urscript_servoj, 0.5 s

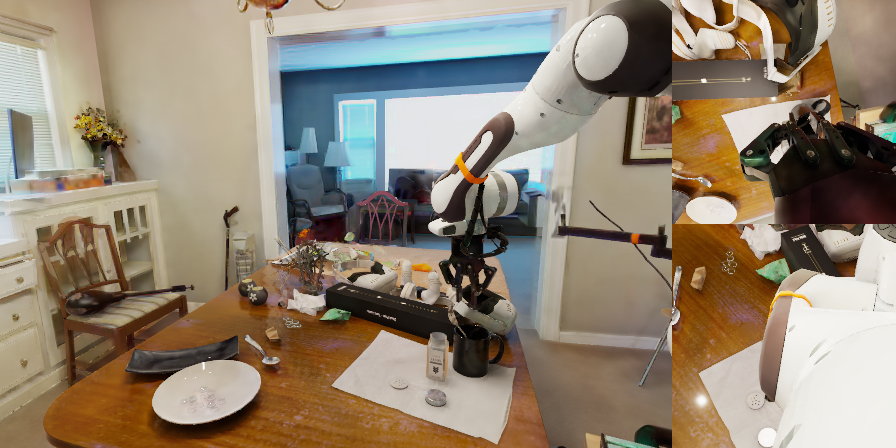R joints -33 9 -15 -126 2 136 -128, 362 -415 158, -3 -5 -100, -98 19 2, 32. Camera 225 542 535, 45 -87 -20, -89 -46 -1
servoj([-0.5799, 0.1560, -0.2603, -2.2016, 0.0301, 2.3682, -2.2423])
rq_move(161)

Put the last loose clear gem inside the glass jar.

servoj([-0.5993, 0.2213, -0.2409, -2.1891, 0.0684, 2.4347, -2.3788])
rq_move(162)
